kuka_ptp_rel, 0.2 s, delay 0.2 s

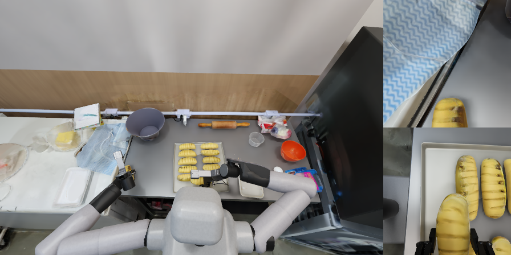R joints 98 54 -91 -132 65 59 26, 286 -19 81, 13 45 -88, 99 2 15, 48. L joints -61 104 76 -133 -131 17 61, 339 452 28, 47 33 -81, 50 -87 -7, 55. Camera -60 29 1018, 62 2 -78, 3 -100 0

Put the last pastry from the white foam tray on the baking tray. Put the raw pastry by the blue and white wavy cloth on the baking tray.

R: PTP_REL {A1 -1.59, A2 -4.51, A3 1.74, A4 0.81, A5 3.96, A6 2.06, A7 -5.00}
R: GRIP(42.6)
L: GRIP(49.0)
